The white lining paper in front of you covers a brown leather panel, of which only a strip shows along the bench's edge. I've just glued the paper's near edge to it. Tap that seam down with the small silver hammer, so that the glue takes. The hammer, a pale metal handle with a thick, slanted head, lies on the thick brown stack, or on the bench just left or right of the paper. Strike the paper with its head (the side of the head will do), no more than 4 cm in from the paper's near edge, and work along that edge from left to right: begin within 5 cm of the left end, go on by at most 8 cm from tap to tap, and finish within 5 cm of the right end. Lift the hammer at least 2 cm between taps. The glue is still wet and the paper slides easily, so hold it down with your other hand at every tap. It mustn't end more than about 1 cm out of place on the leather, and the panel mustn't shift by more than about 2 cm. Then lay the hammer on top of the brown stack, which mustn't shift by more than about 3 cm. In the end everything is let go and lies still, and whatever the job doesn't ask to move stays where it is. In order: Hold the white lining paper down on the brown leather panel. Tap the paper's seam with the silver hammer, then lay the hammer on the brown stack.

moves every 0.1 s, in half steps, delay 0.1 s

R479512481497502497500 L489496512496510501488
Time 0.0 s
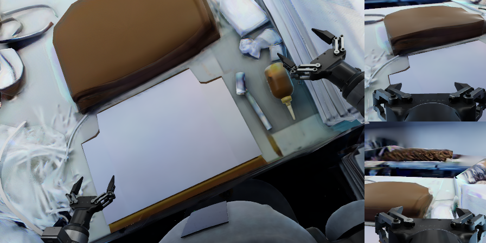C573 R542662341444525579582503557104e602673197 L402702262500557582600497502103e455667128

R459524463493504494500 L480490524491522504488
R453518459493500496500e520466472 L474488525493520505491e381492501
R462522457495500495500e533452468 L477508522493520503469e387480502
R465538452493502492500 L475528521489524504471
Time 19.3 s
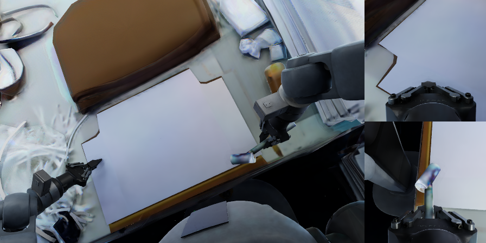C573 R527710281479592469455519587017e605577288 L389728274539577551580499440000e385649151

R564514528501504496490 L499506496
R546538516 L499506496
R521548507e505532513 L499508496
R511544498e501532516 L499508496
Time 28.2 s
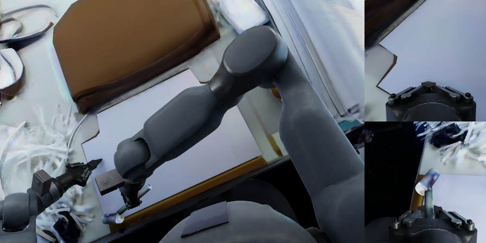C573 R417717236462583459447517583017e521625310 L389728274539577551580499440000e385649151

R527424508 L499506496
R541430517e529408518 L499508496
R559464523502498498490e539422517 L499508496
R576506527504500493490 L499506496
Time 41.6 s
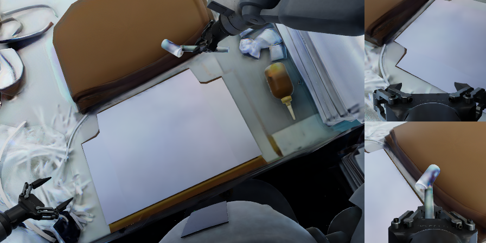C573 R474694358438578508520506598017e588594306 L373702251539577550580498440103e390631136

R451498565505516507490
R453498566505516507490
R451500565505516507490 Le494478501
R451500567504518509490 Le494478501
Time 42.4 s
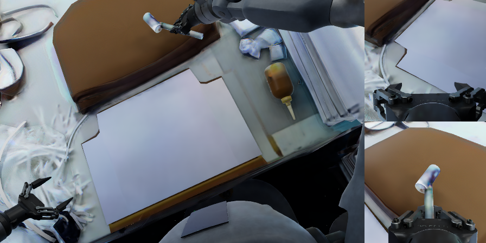C573 R456697380434572524540506592017e572603313 L373702251539577550580498440103e389628136

R474504546e463526509
R481506543
R477512540 Le496484501
R471514539 Le496484501
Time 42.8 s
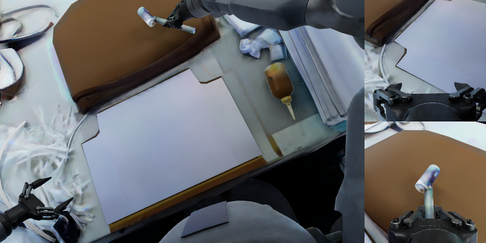C573 R450700388434571525541506591017e563608315 L373702251539577551580498440103e389628136

R485504530
R491504525
R490508520
R486510517
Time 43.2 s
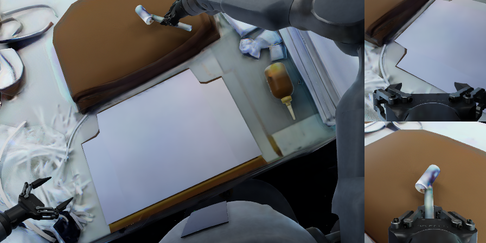C573 R447703392434571525541506591017e557611316 L373702251539577550580498440103e388626136

R490506516
R494504517
R495504515
R493504513
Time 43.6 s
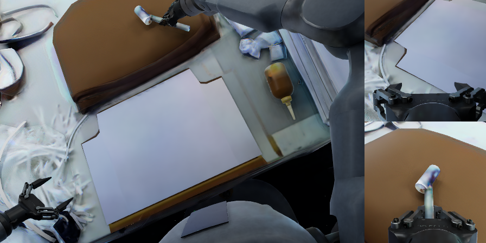C573 R445705393434571525541506591017e553614316 L373702251539577550580498440103e388626136

R493504513
R496506511 Le496488501
R498504510 Le496488501
R501502506
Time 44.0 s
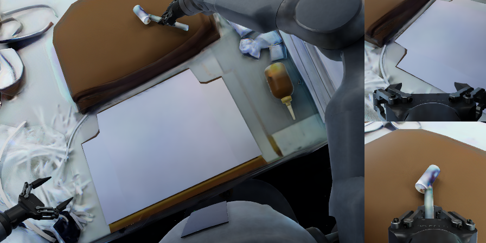C573 R444706395434570525541506591017e551615316 L373702251539577551580498440103e388625136

R501502504
R501500504
R501500504
R501500504
R501500504
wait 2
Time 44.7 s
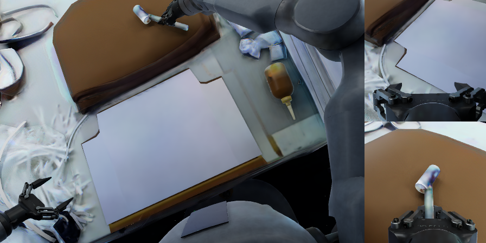C573 R443706395434571526541505591017e551615316 L373702251539577550580498440103e388624136

R502500502500500500525
R502500502500500500525
R500500500500500500522
R499502496500500500507
R499502496
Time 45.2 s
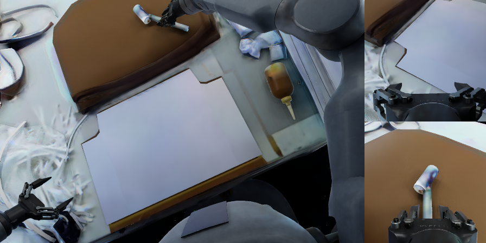C573 R444706396434570526541505591040e551615316 L373702251539577550580498440103e388624136

R499502496
hold
hold
R513468495500500500511
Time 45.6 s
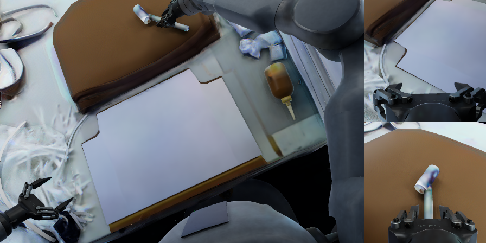C573 R444706396434570526541505591041e552614316 L373702251539577550580498440103e388624136

R529436488500500500511
R544420485500500500540
R546428475500498500540
R540428474500498500540
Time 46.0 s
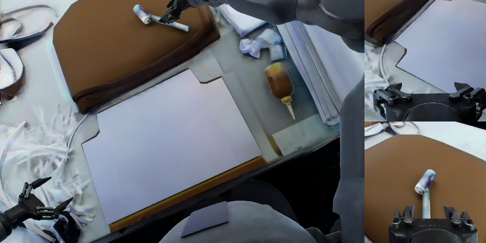C573 R451695394434571526542505591069e560607315 L373702251539577550580498440103e388624136

R533424478500498500525
R515450487500498500514
R504482493500500500505
R497504493e504508499
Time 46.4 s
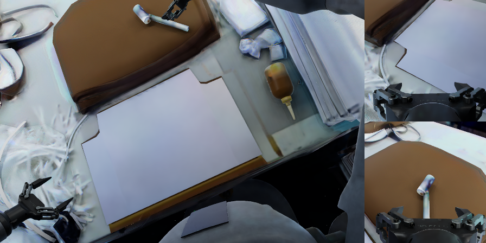C573 R457683391434571526541504591102e570600313 L373702251539577550580498440103e388624136

hold
hold
hold
hold
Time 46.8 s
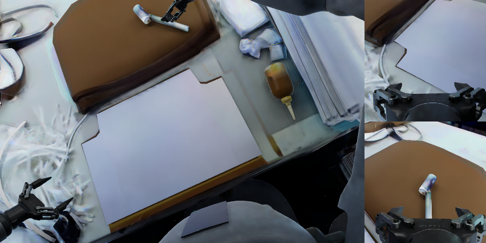C573 R456684390434571526541505591103e570601313 L373702251539577550580498440103e388624136

hold
hold
hold
hold
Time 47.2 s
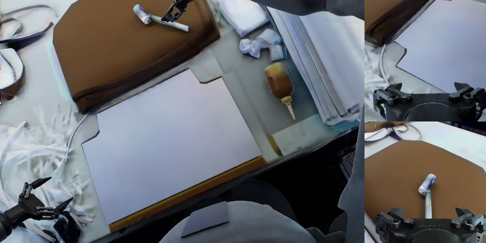C573 R456684390434571526541505591103e570601313 L373702251539577550580498440103e388624136

hold
hold
hold
hold
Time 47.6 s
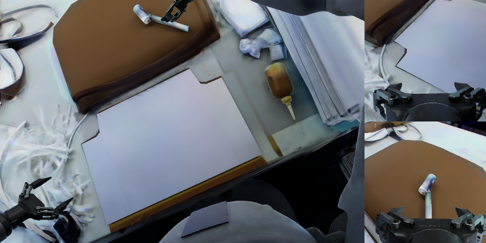C573 R456684390434571526541505591103e570601313 L373702251539577550580498440103e388624136

hold
hold
hold
hold
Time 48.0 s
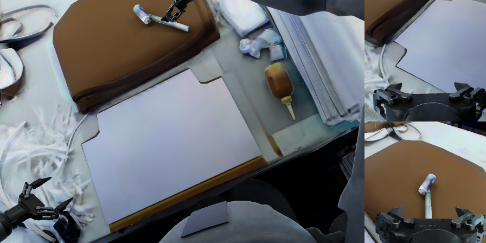C573 R456684390434571526541505591103e570601313 L373702251539577550580498440103e388624136

done
